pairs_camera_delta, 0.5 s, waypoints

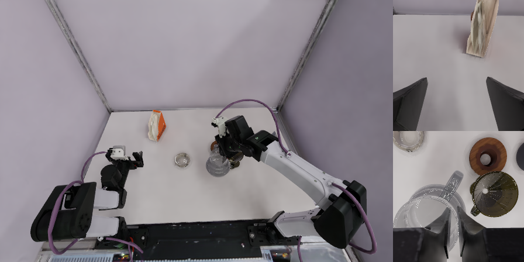R 111 89 737, -37 9 92, 82 -44 37, 9. L -315 107 826, 1 -74 67, 100 -2 -3, 86. Camera 808, -1 -65 -76

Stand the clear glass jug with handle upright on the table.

R: position x=-43 y=+42 z=+23 rotation rx=+5.0 ry=-6.0 rz=-0.7 grip=-9 | L: position x=+0 y=+0 z=+0
